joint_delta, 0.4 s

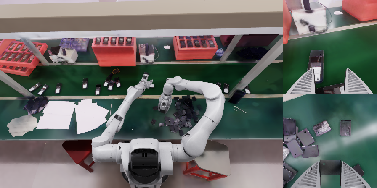R joints 44 -40 -139 -100 11 24 57, 412 -159 60, -16 6 -98, 34 94 0, 46. L joints 35 3 32 -79 -35 55 23, 747 -38 62, 74 -24 -63, -31 -95 -1, 71. Camera -114 -4 1269, 50 2 -86, 0 -100 -3

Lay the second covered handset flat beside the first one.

R531451475463529437506489 L543487510424491539533501
